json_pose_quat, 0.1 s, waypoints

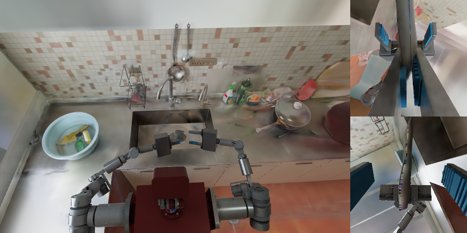R 457 -143 345, 31 93 -21, -44 -5 -89, 74. L 427 -75 361, 23 -97 -6, 44 5 90, 5. Camera -97 -2 1413, 56 -3 -83, -5 -100 1
{"right": {"position": [0.457, -0.143, 0.345], "rotation": [0.628, -0.725, 0.282, 0.028], "gripper": 0.074}, "left": {"position": [0.427, -0.075, 0.361], "rotation": [0.681, 0.686, 0.246, -0.077], "gripper": 0.005}}

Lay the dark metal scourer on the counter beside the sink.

{"right": {"position": [0.473, -0.106, 0.336], "rotation": [0.625, -0.728, 0.279, 0.029]}, "left": {"position": [0.428, -0.075, 0.361], "rotation": [0.681, 0.686, 0.245, -0.076], "gripper": 0.000}}
